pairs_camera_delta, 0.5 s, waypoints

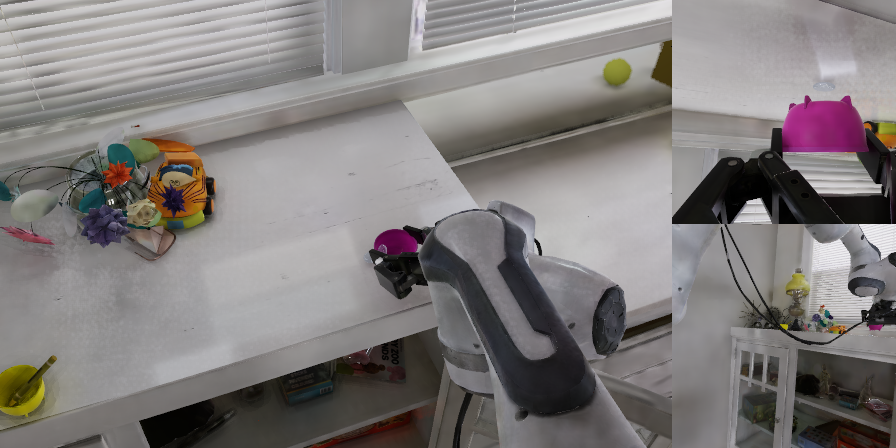R 78 29 937, -53 -18 83, -77 51 -38, 58. Camera 751, 0 -69 -72

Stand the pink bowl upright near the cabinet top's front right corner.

position x=+57 y=-23 z=+16 rotation rx=+4.3 ry=-8.1 rz=+10.1 grip=-39
